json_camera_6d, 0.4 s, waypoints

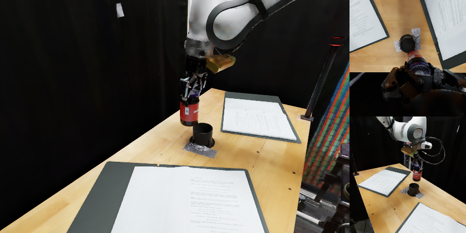R 58 -57 682, -10 84 54, -60 38 -70, 71. Camera 474, -1 -87 -50
{"arm": {"position": [0.058, -0.057, 0.682], "rotation": [0.792, 0.396, -0.464, -0.602, 0.377, -0.704], "gripper": 0.071}}

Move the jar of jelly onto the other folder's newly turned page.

{"arm": {"position": [-0.045, 0.018, 0.574], "rotation": [0.919, 0.286, -0.270, -0.379, 0.462, -0.802], "gripper": 0.031}}
